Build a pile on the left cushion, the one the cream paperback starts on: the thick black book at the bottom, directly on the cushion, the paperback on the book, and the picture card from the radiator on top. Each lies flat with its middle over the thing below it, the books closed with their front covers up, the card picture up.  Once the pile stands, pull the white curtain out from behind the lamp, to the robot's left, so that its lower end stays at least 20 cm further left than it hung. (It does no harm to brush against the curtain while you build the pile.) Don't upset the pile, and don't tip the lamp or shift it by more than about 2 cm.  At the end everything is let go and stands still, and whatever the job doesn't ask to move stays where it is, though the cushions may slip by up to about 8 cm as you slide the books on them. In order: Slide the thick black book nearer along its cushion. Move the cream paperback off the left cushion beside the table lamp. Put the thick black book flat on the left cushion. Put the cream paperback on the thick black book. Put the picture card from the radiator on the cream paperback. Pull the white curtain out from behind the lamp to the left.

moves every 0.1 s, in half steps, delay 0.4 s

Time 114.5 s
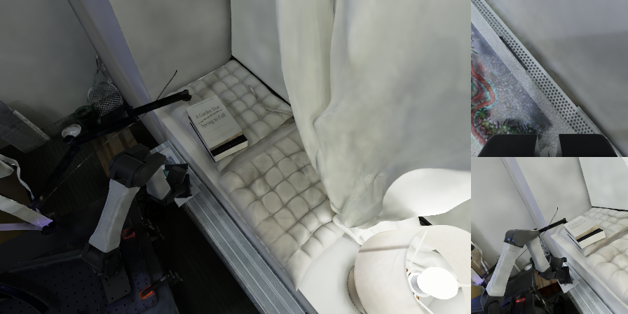C560 R448772358520580556598480494000

R497508497
R490508491500504500500
R483510486497508501500
R477510480497512501500
R475510473495516503500
R474510475493512502500
R474508475492512504500
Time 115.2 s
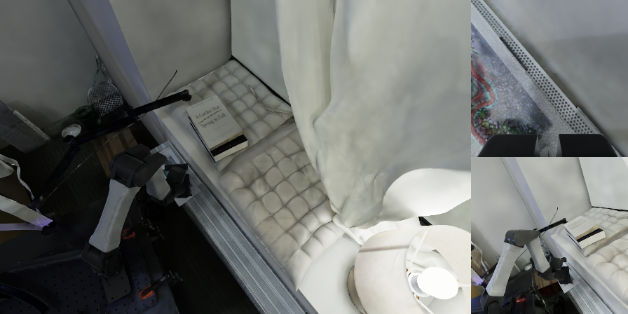C560 R449772358520580557598479494000

R469508471492510504500
R466508468492510506500
R464508468492510506500
R464508468492510506500
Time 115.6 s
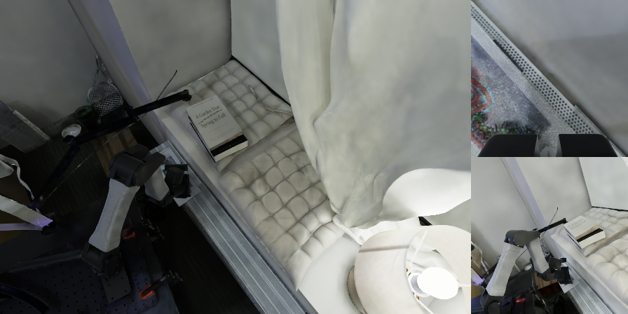C560 R449772358525578557597478487000

R461508465492510506500
R466508468491508508500
R470508469491504508500
R473508473493502508500
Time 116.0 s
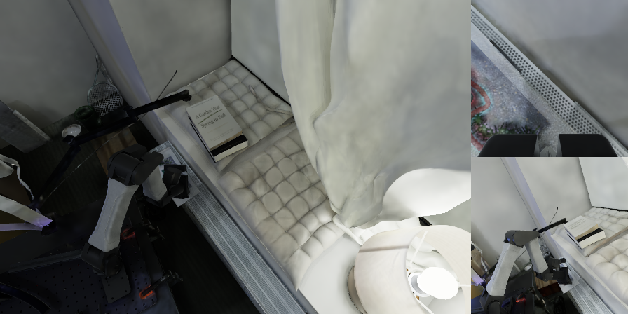C560 R447772357528578556596477483000

R472506474494502506500
R471508472491500508500
R473508473491500508500
R476506478494500506500
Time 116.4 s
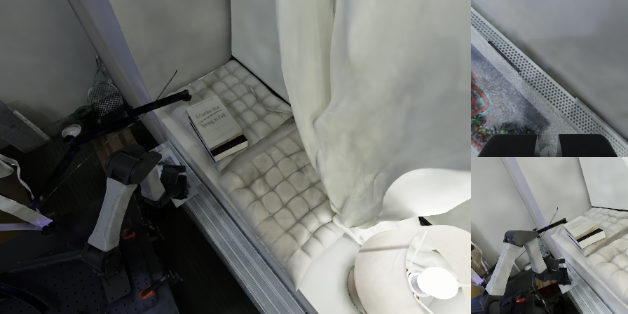C560 R446772357530578555595477480000

R476506478494500506500
R481506481494500505500
R482506484494498505500
R484506484494498505500
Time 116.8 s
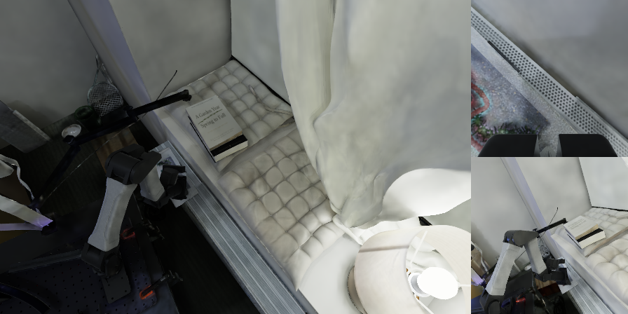C560 R446772356530578554595478479000

R484506484494498505500
R484506484494498505500
R484506484494498505500
R484506484494498505500
R484506484494498505500
R484506484494498505500
R484506484494498505500
R484506484494498505500
R494484494497500503500
R504464501500500500500
R501450496507502513530
R503438503517504524530
R509426518528506532523
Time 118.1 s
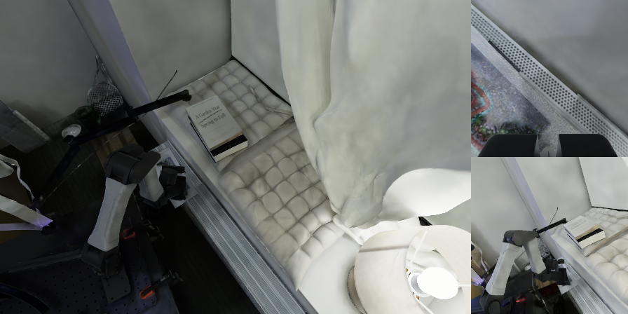C560 R445772355530579554595478479000

R519416533536510532500
R523412547542510532500
R520416542542508532500
R518426531535510534524
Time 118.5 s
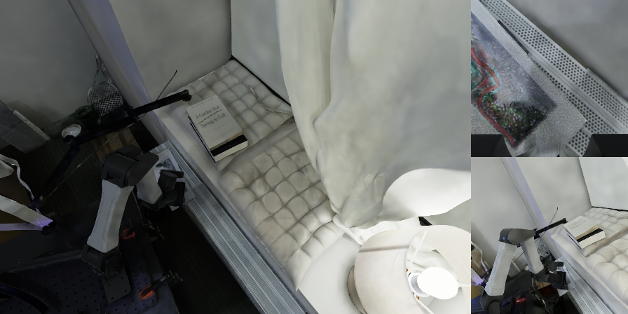C560 R439771346520586547597489479030

R519432525531512535524
R524436524530514532513
R530438524528514530500
R535442524528516530500
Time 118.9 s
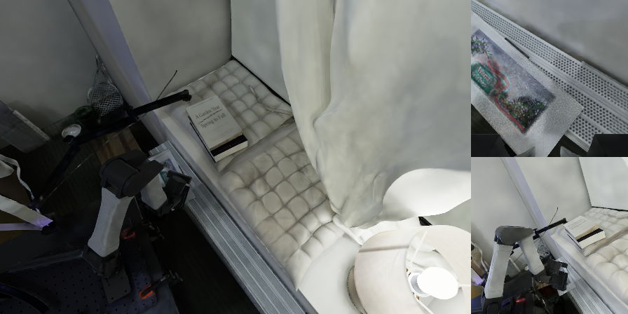C560 R438765343505584554595514471036

R541444523529516528500
R548446526529516526500
R551450525528516526500
R548454519526516525500
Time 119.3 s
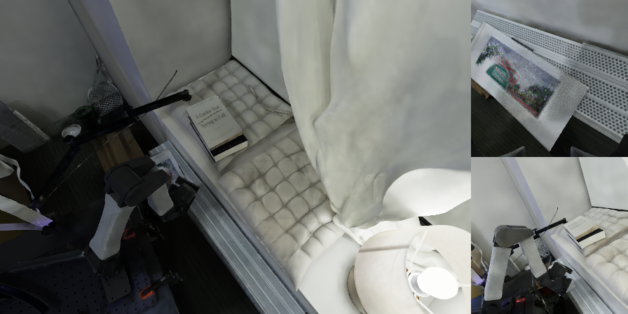C560 R435761338488581558584539462056

R546462514523516526500
R543470518519510512500
R545474516518508510500
R546476514518508508500
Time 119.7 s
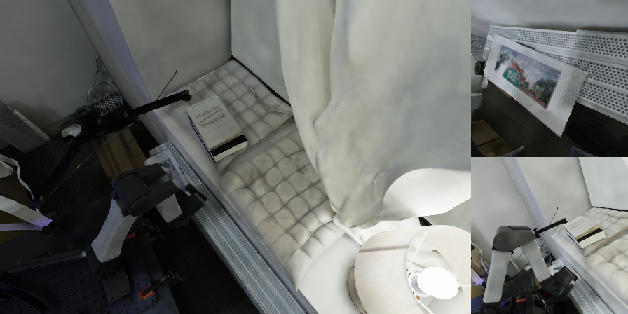C560 R435757335477573564567560456056

R551478510518510508500
R548480507517510507500
R548480509515508505500
R550484507516508503500
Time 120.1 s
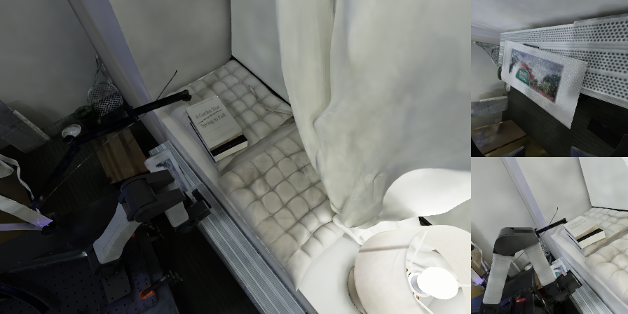C560 R434755333469566568551572454056

R552486508515508499500
R553488512514504490500
R551490516511502485500
R551492516510500480500
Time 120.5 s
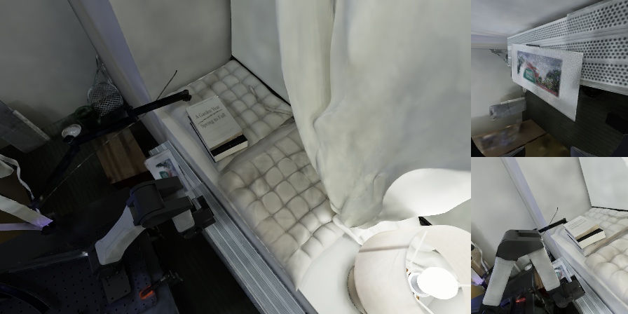C560 R434753331464559572536580452056

R550494516510500480500
R550494516509500480500
R550496514508500482500
R543496511507500483500
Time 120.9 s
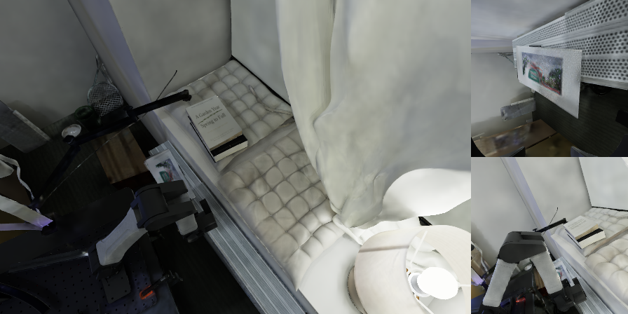C560 R434752331462555574530583453056

R531496508504500487500
R515494505502498492500
R511494504502500494500
R511494504
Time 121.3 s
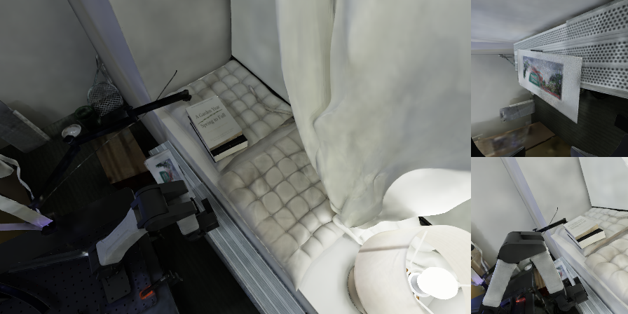C560 R437752332464555575532583455056

R508494502
R506496502
R504498501
hold
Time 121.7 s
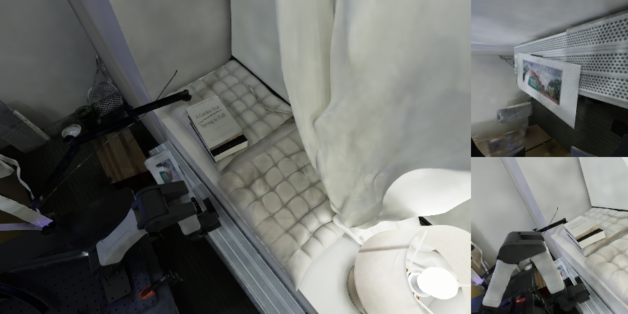C560 R439752332466555576535583456056

hold
hold
R487526507506502500500
R475552513515506499500
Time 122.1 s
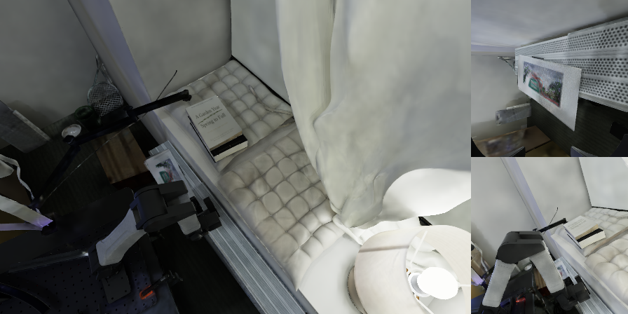C560 R440752332467555577536582457056

R456558507512506510500
R420568500507504530500
R417570503511504531500
R429554507508502528500
R429542511505500531500
R443534520505498525500
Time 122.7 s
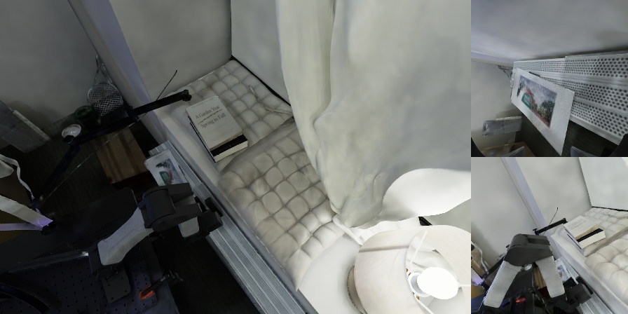C560 R444758336476550583546581464056

R449530515503498524500
R450524513498498525500
R454522513498498520500
R456520513496498518500
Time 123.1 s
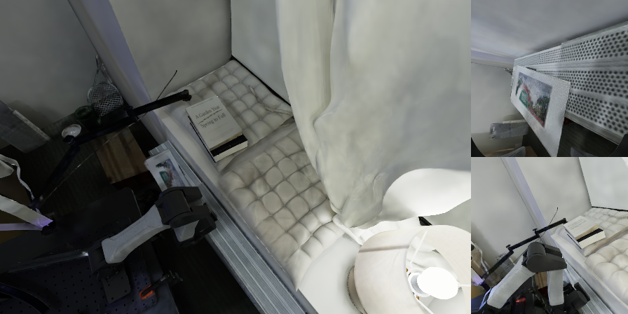C560 R439766338476543587542585469056

R458520506495498517500
R460522502493498517500
R463524503493498515500
R463526505494498513500
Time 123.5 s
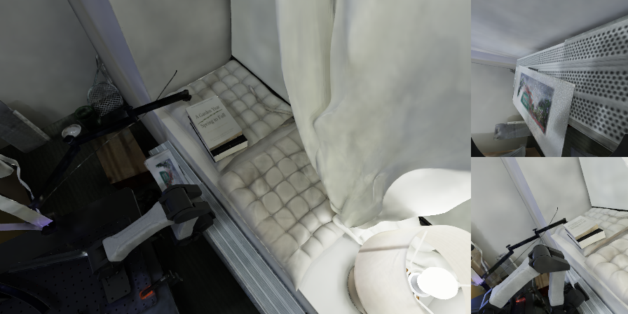C560 R436768342475540588540587472056

R463528505492500512500
R464528501492500512500
R468526496489500513500
R471524493490500512500
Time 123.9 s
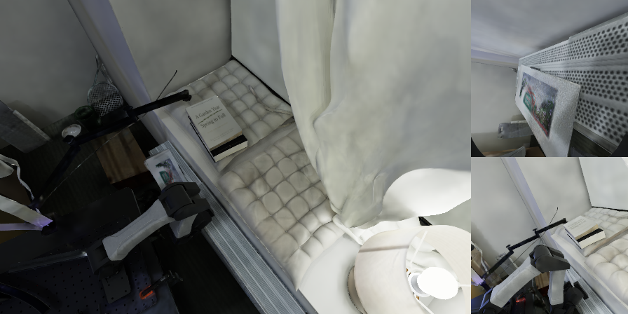C560 R434769345474539588538588473056

R473522492493500510500
R471522491493498510500
R471522491493498510460
R475518492493498508460
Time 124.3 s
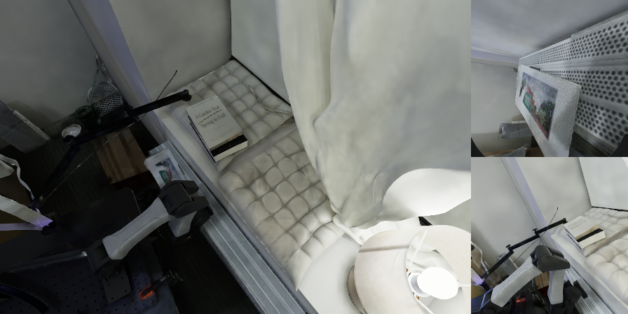C560 R433770346473539588537589473056

R485510493496500505460
R495506496497500503481
R498504499498500499491
R500504500500500500491
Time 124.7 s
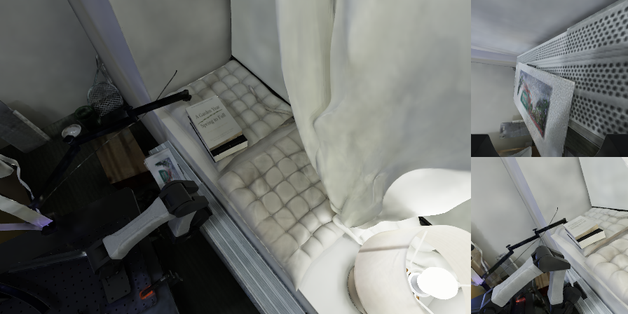C560 R431771346472540587535589471030

R500504500501500498491
R501502498
hold
hold
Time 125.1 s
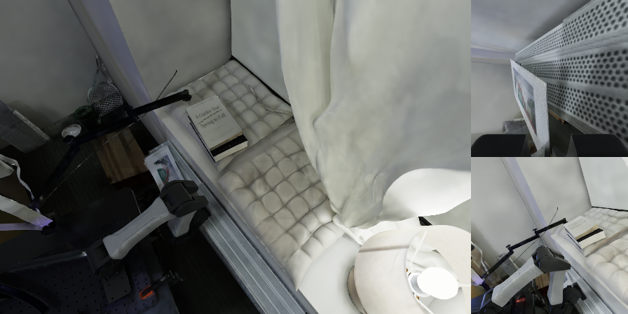C560 R430772345471540587533589470009

hold
R504474501496500499491
R506446502493500502491
R507422504491502501491
R517408512495500494492
R505396518492494493492
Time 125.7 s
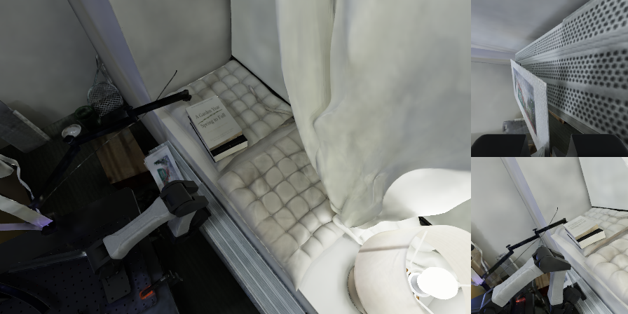C560 R430772345471540587533590470009

R488386519489488494493
R472374523490480493494
R465370525492474491494
R476368509487480488495
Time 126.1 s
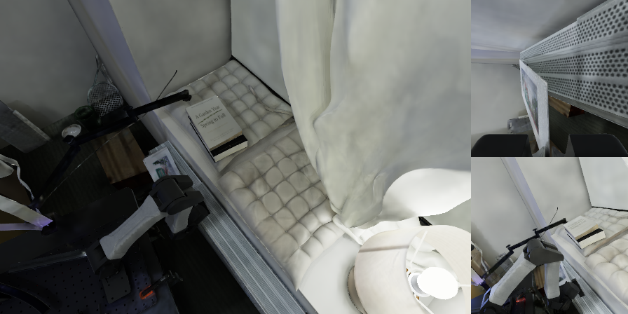C560 R429762345468544584528589463007

R487370494484486484496
R510368480479492479497
R522370476478492476498
R536368480493500477498
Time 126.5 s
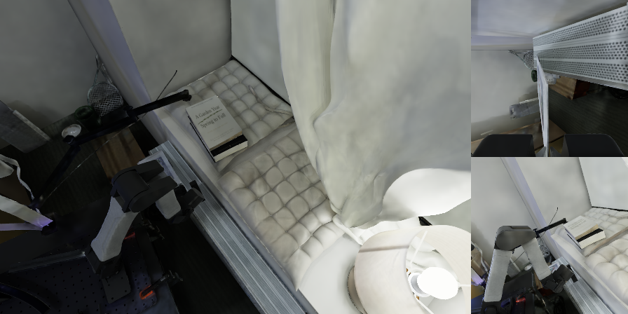C560 R422742347458553574529585456003

R540364485509506480499
R533358481521514492499
R532354479529520501499
R528348479538524506499
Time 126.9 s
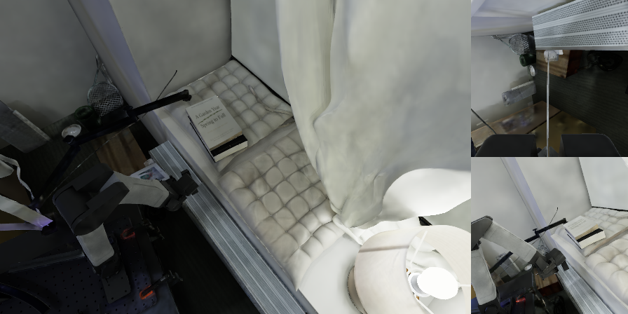C560 R419721341454566560533575442001

R522340482544524508499
R520336483545522510499
R518334483545522510499
R531340495550520507499
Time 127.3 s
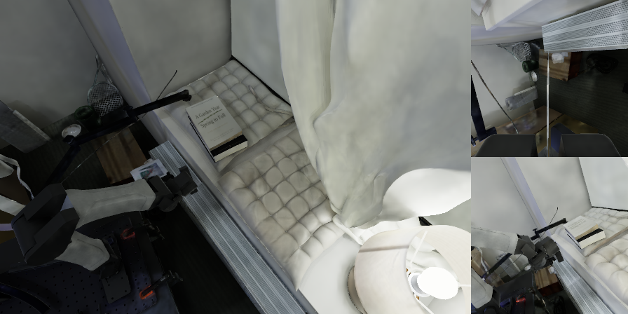C560 R423701335461566564529575441001

R541346504553520506498
R559360525556516507499
R568370536560514510499
R572400546552508514499
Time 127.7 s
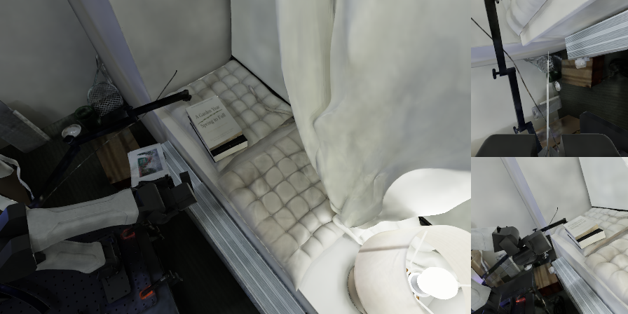C560 R427679330467553578514585449001

R564428543540504527499
R548450534528502532499
R538472533519498533499
R534494532514496534499
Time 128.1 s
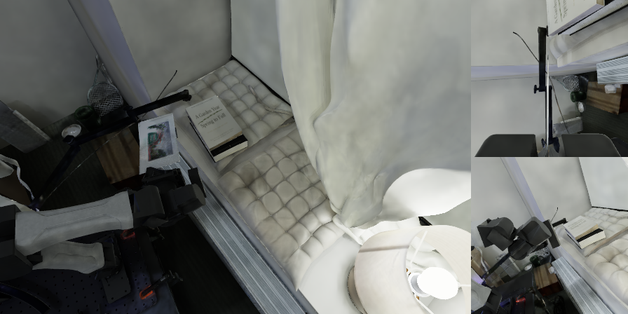C560 R439663335478532592516594471001

R537516535509494537499
R512516521503492537499
R512520521502492534499
R523518528507490523499
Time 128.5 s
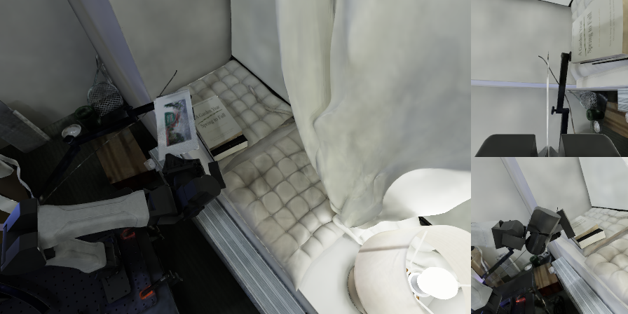C560 R451658341481518597517597485001

R535526536508490521499
R518520522502492526499
R522512524503492524499
R537504530508492513499
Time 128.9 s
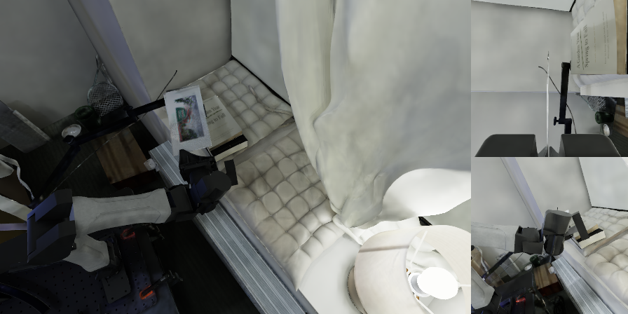C560 R461663348481512597511599490001

R543510537508490515499
R529510526502490520499
R521506519503490518499
R521498519505492510499
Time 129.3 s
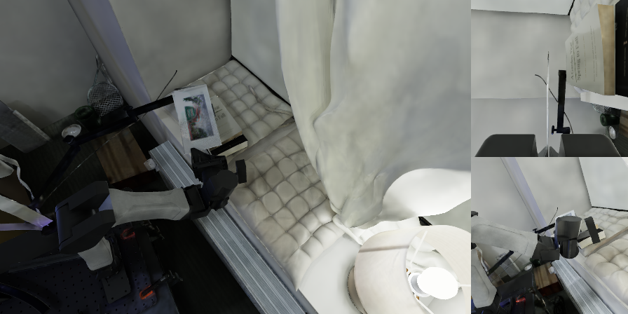C560 R468670354480508598507600494001

R519496519505492510499
R514500515503490511499
R511498512501492511499
R508496509501492509499
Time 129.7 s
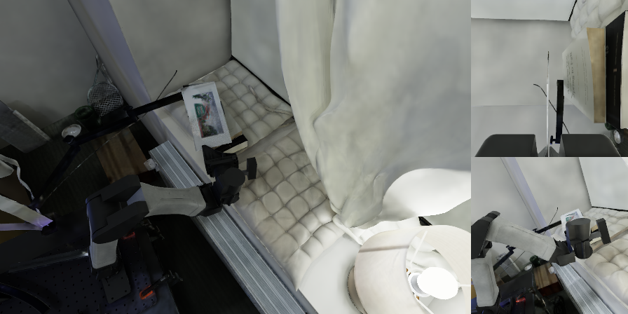C560 R475674359479504598504600497001

R506494508503492505499
R506494508501492504499
R506496508501492504499
R506496508501492503499
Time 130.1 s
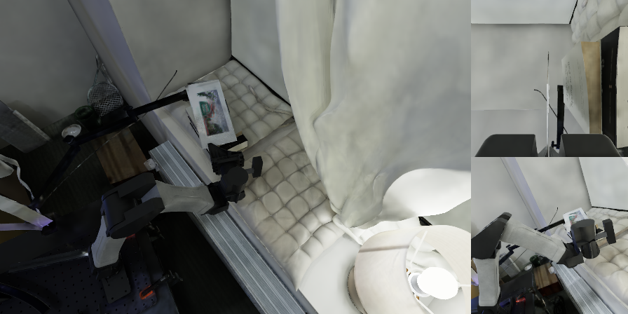C560 R479676362479501598501600499001

R503496505501492503499
R497494501501492503499
R494490500502492501499
R494490498502492501499
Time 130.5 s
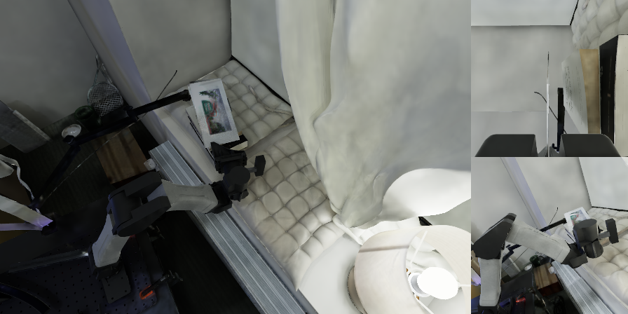C560 R481677363479500598500600499001

R494490498499492502499
R494492498499492502499
R492492498500494500499
R492496498
